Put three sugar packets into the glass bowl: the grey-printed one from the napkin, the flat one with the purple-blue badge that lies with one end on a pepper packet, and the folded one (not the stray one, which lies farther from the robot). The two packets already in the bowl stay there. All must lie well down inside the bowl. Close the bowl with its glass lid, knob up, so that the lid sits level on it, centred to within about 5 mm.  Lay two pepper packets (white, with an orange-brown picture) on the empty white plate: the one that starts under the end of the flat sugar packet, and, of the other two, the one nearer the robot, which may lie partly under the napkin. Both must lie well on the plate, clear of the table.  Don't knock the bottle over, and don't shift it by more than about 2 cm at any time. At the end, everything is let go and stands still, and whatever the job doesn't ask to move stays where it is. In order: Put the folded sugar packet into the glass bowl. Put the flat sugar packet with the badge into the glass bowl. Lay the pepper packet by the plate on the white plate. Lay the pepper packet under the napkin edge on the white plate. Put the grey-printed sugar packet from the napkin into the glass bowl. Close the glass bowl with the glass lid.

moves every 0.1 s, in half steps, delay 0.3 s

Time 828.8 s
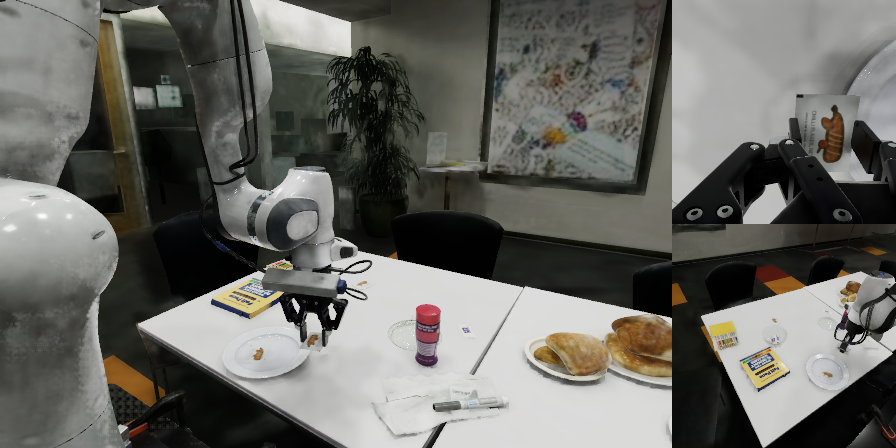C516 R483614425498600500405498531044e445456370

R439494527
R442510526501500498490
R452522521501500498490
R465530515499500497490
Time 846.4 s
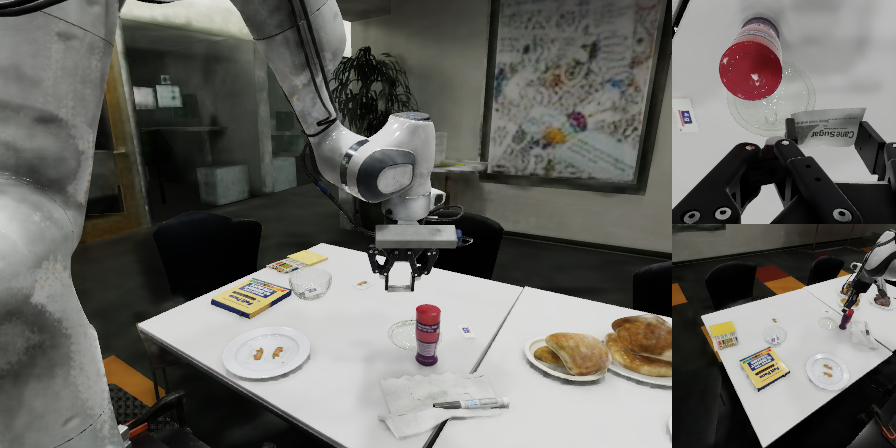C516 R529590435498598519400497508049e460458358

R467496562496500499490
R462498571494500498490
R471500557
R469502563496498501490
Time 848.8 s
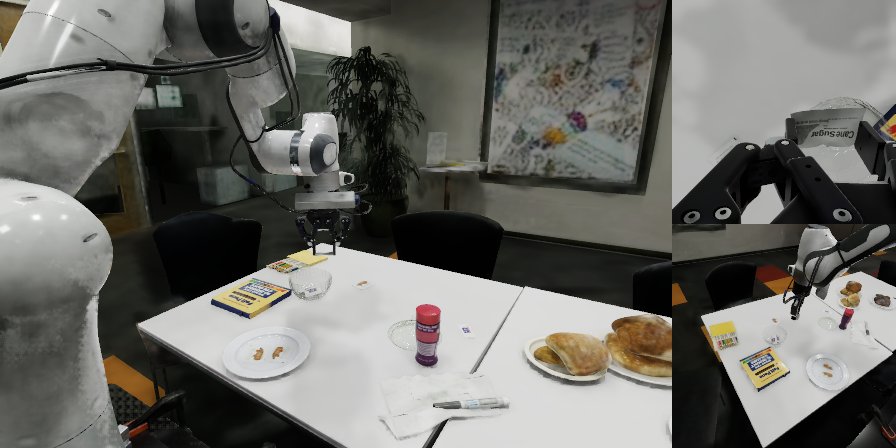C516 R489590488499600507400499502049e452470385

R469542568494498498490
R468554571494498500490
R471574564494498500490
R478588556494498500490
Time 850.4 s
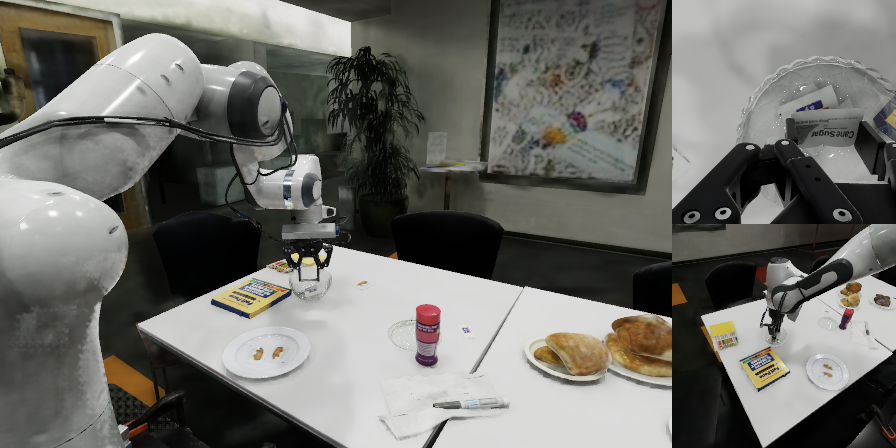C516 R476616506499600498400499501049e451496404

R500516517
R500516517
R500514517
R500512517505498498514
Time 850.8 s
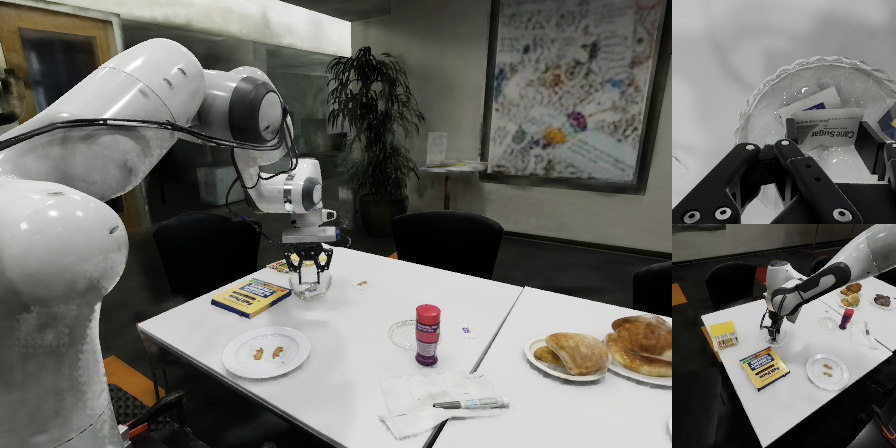C516 R476619506499600498400499501049e451497404

R502510518505500498511
R503508516505500498511
R503506516
R501506515
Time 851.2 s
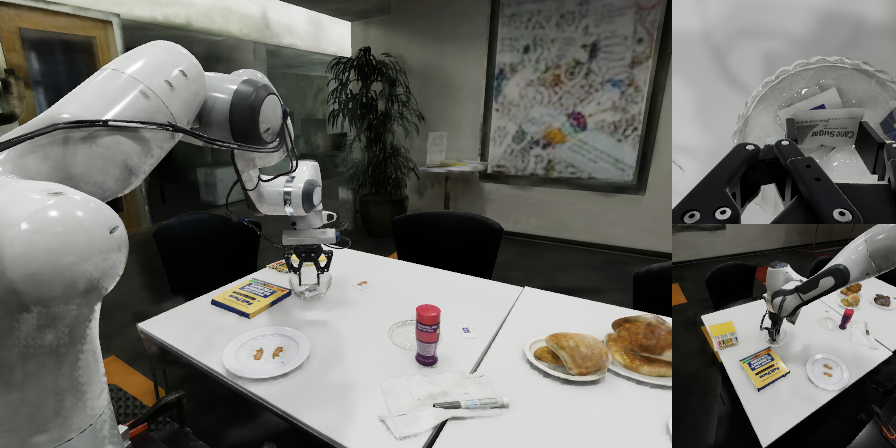C516 R476620506499600498400499501049e451498405

R500506513
R498504510
R498502506
hold
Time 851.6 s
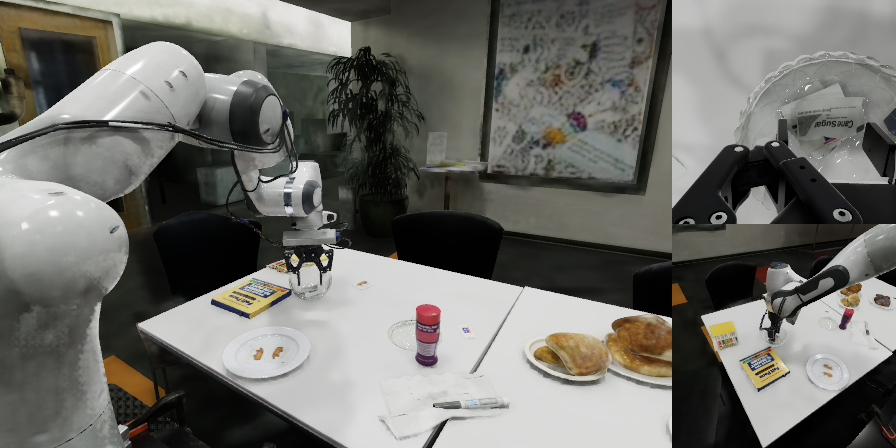C516 R477620507500600499400500501060e451499405

hold
hold
hold
hold
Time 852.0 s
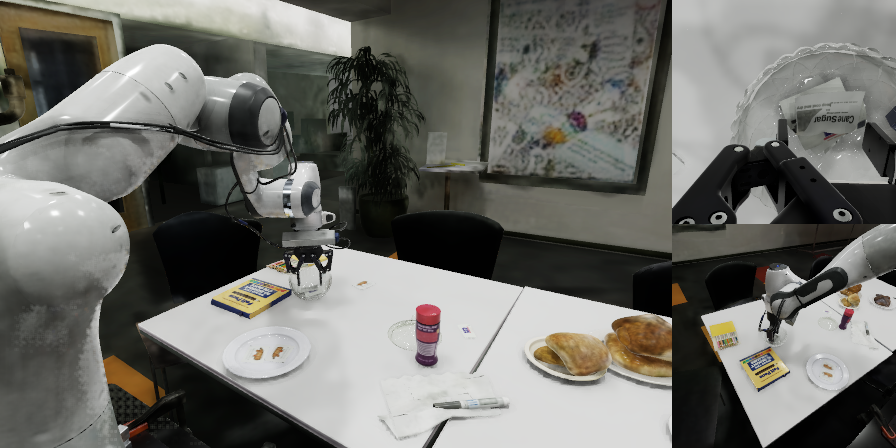C516 R477621508501600500400501500060e451499405

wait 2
R502454494
R509410488
R535390462
R558384427
R570416400493496502477
R571448385492494504477
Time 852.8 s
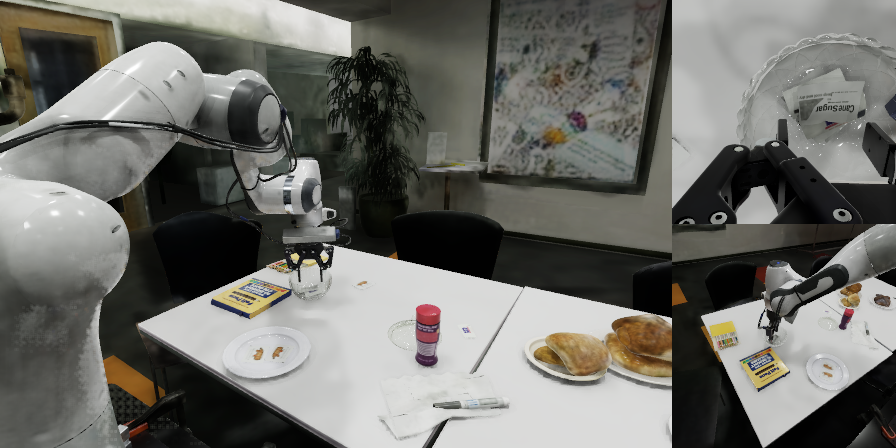C516 R477619510501600502400501501060e450499405

R563474385492494504480
R532488412494494504490
R529492419497494503500
R532492424497492501500
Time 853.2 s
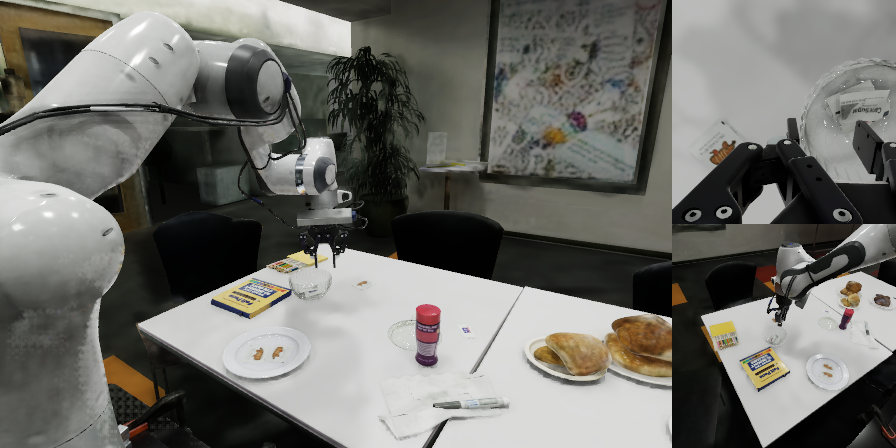C516 R490605502501600502400501503042e454488399

R543490418499492502500
R533488431499492502500
R537488426499494502500
R540488425499494502500
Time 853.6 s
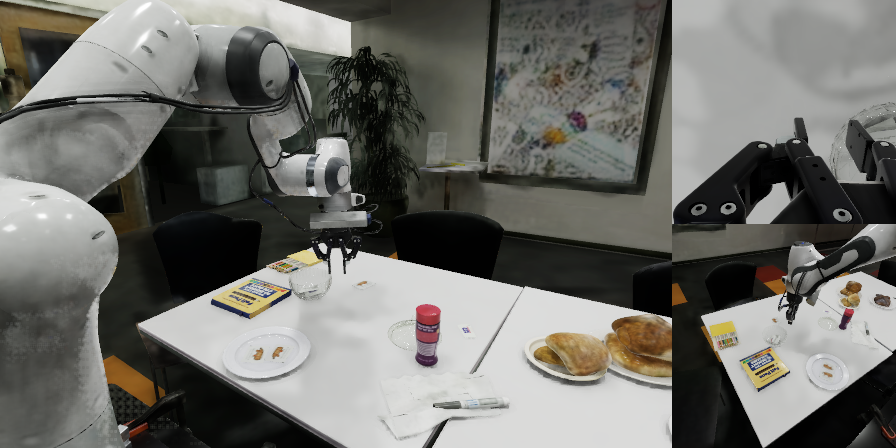C516 R498605492501600500400501503036e457484394

R546488419499494502500
R533488433499494502500
R536488430502492501500
R538488429502492501500
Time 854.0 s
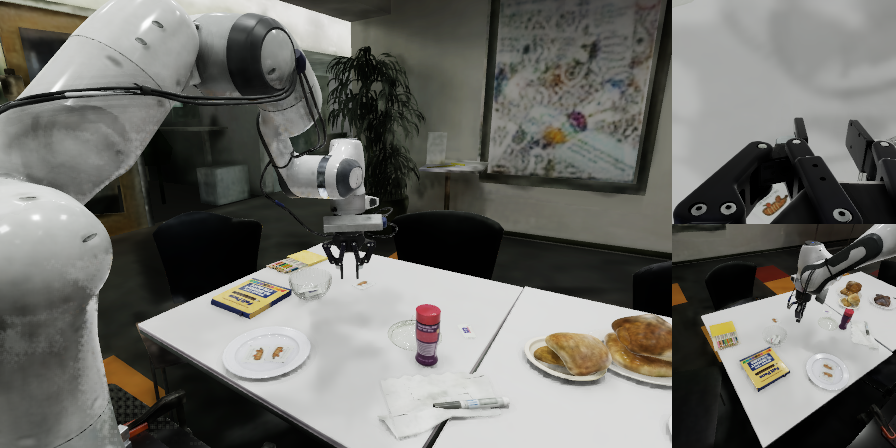C516 R505605485500600500400500503036e459482391

R546488421502492501500
R530488434499494502500
R533488433499494502500
R535488432499492502500
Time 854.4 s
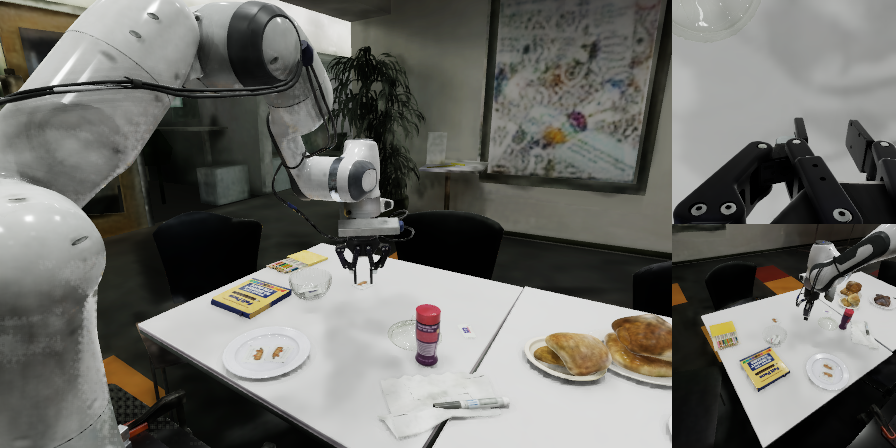C516 R514605476501600500400501503036e463480387

R544488425501492503500
R531488437502494501500
R535490434502494501500
R535490434502492501500
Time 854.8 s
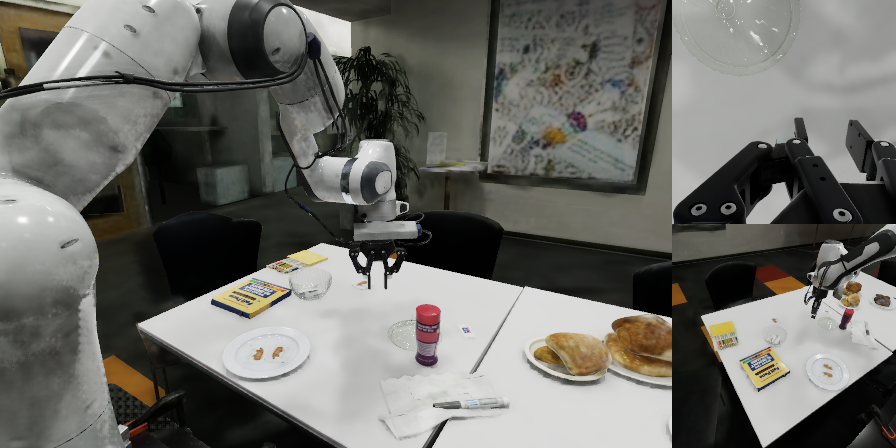C516 R522605468500600499400500503036e465478384

R535490432499492502500
R528490440499492502500
R523496447501494503500
R514500454501494503500
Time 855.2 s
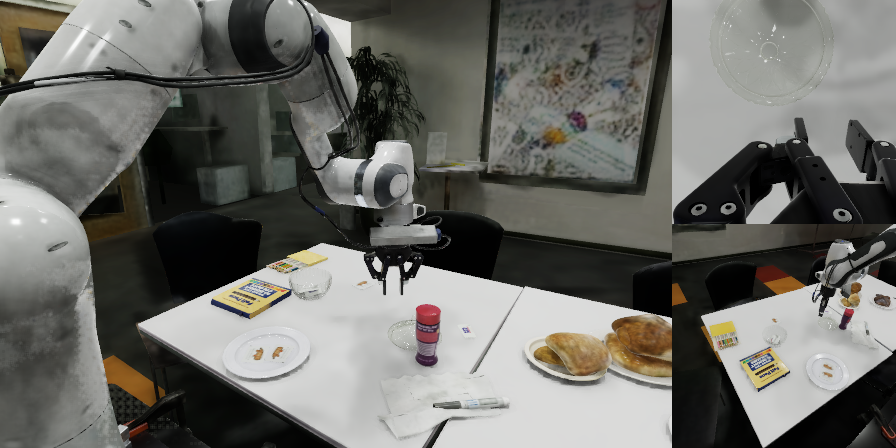C516 R531606460500600500400500503036e468477381

R510502459502494501500
R508504465502492501500
R505504470502492501500
R501504475501492503500
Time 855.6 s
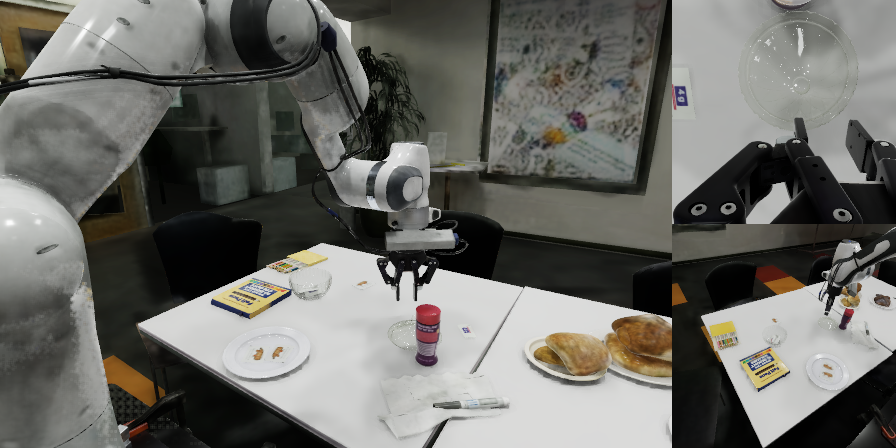C516 R537606453500600499400500503036e470477378

R500504477501494503500
R501504479502494501500
R501506479500494500500
R500506481500494500500
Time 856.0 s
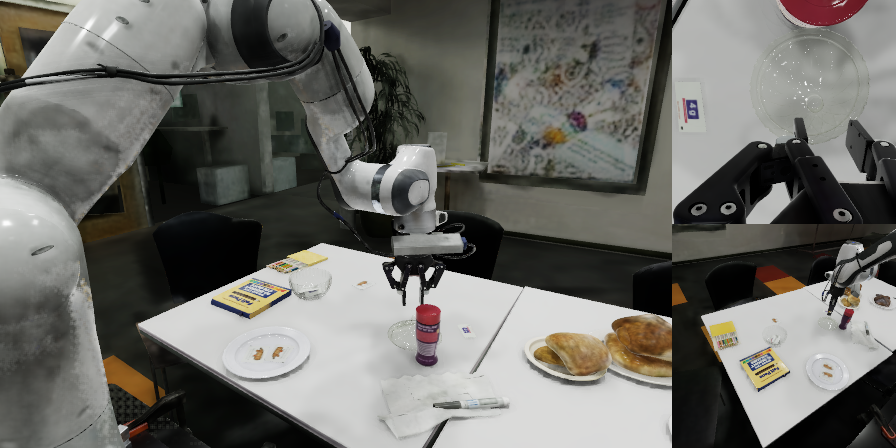C516 R539607450500600500400500503036e471477377

R497506486501492503500
R493504489501492503500
R493504491502492501500
R492502493502494501500
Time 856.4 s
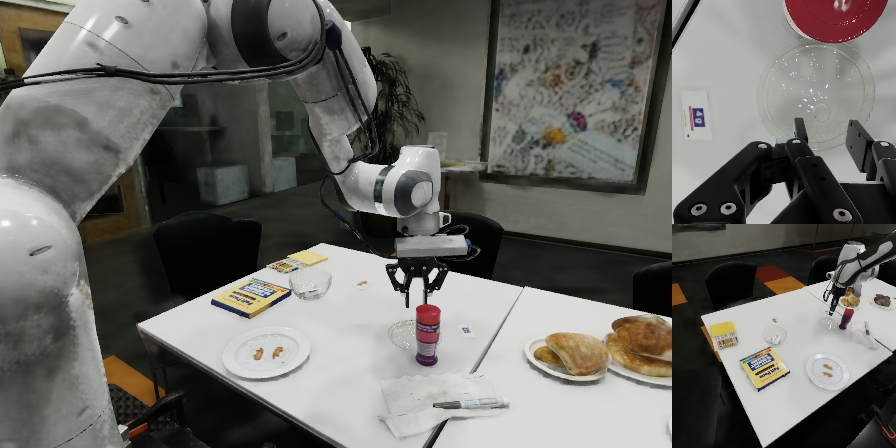C516 R541608448500600499400500503036e472477377

R491502495502494501500
R492500493
R493498495
R492496497
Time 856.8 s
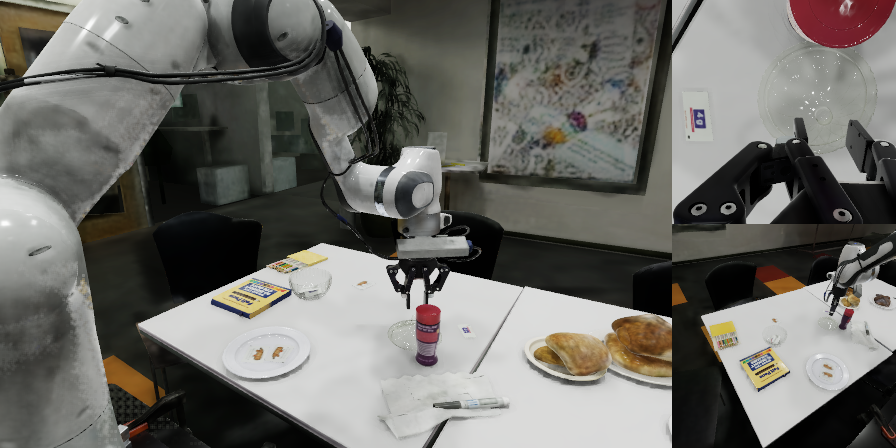C516 R541608448500600499400500502036e472477376

R494494500
R494492500
R496492499
R498494499
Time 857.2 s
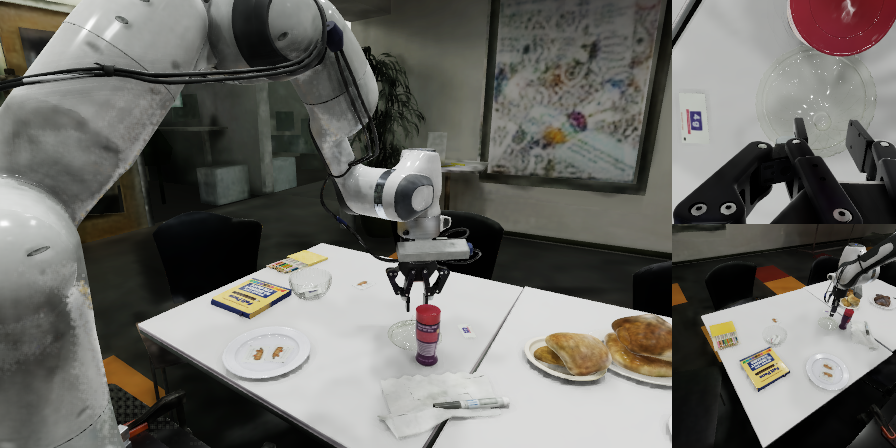C516 R541609447500600500400500500036e472477376

R499496497
hold
hold
hold
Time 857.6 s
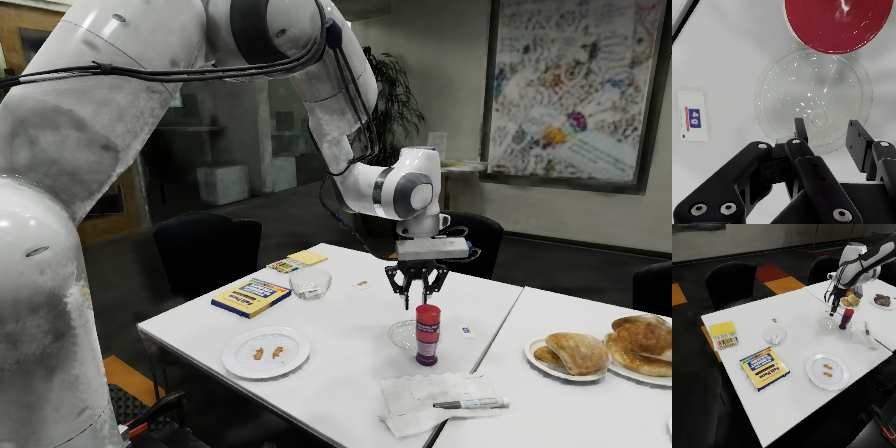C516 R540608447500600500400500500036e472477376

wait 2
R502514501
R504526501
R504534501
R508534503
R509536505
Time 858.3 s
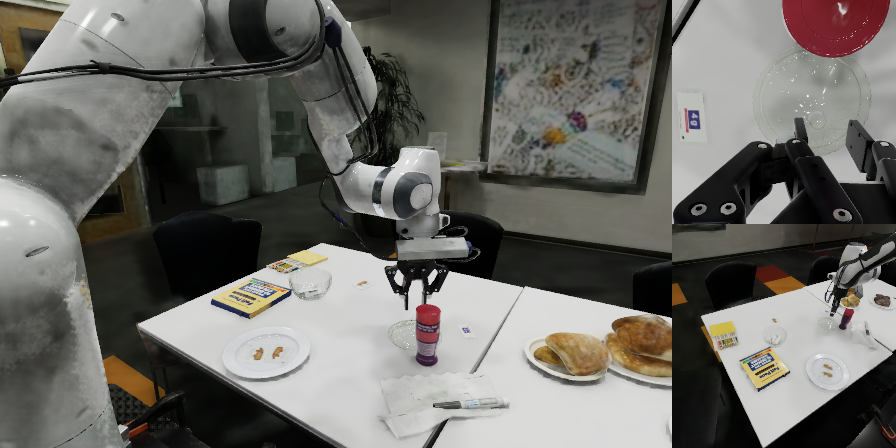C516 R540608447500600500400500500036e472476375

R509534505
R511534506
R511532506
R512530507
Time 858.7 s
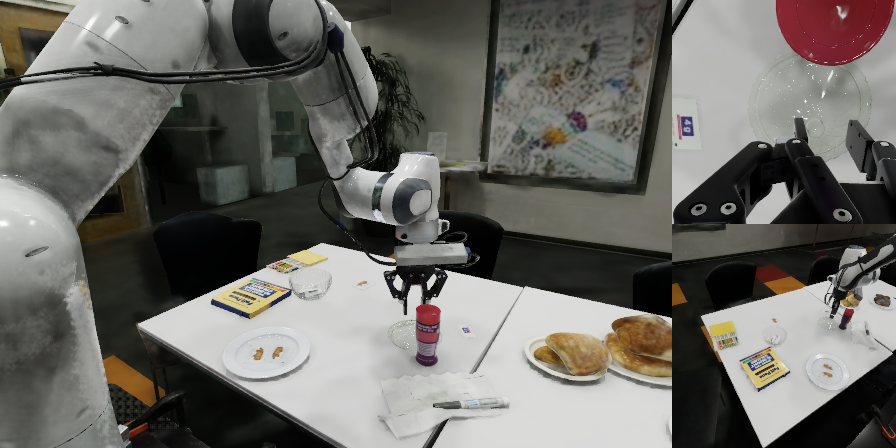C516 R539611446499600500400499500036e472478376

R512530507
R514524507
R514520507
R514516507
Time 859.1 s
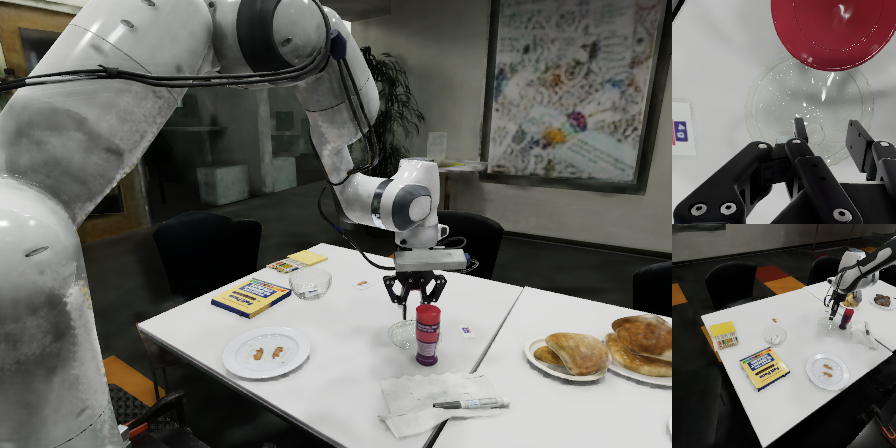C516 R539614446499600500400499500036e473479376

R516514508
R516512508
R516512508
R514512507498500499464
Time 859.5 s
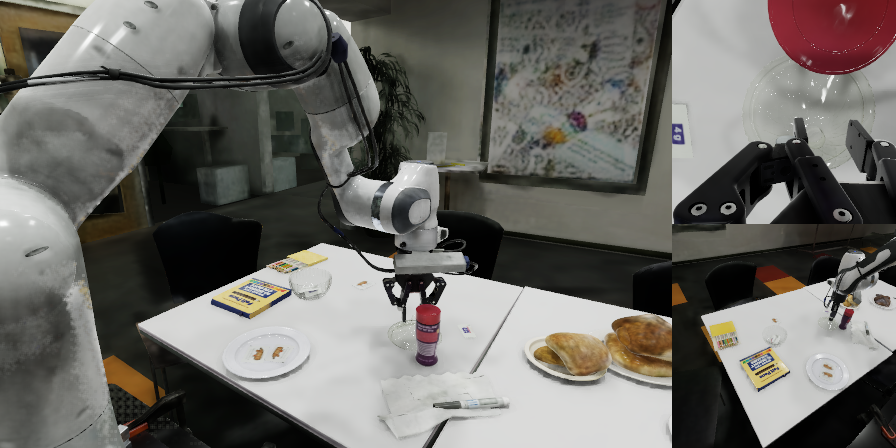C516 R539615446499600500400499500036e473480377

R513510505498500499464
R509508503498500499468
R506504502498498499478
R500500500498498499485
R499500497498498499485
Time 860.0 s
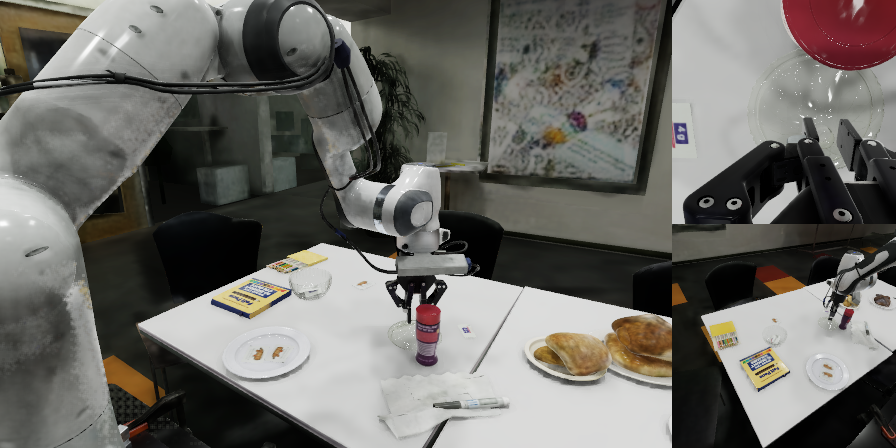C516 R540616447499600501400499501019e474481377

R497500497498498499485
R497500497
R497500497
R496500494
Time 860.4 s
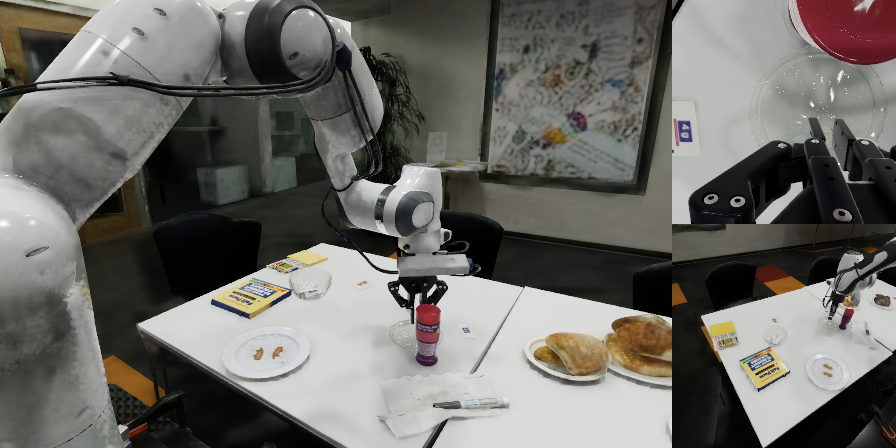C516 R541617447500600501400500501016e475482378

R496500494
R496500494
R496500494
R496500494
R496500494
R496500494
R496500494
R496500494
R496500494
R497500497
R497500497
R497496501
R499492508
R494476517
R488458528
R474426554
R466396577
